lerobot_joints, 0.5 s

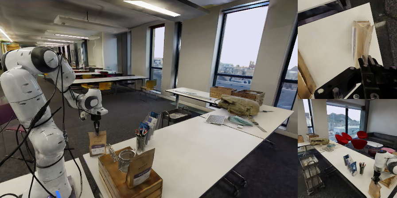R joints 11 -13 32 -153 9 141 52, 299 268 177, -1 -3 -100, 28 96 -3, 5. Camera 14 -739 717, 58 77 -26, 80 -59 3
{"j1.pos": 11.0, "j2.pos": -12.8, "j3.pos": 32.4, "j4.pos": -153.3, "j5.pos": 9.3, "j6.pos": 141.1, "j7.pos": 52.0, "grip.pos": 5}

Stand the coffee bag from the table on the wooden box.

{"j1.pos": 13.3, "j2.pos": -27.5, "j3.pos": 26.6, "j4.pos": -143.7, "j5.pos": 11.9, "j6.pos": 117.4, "j7.pos": 48.0, "grip.pos": 0}
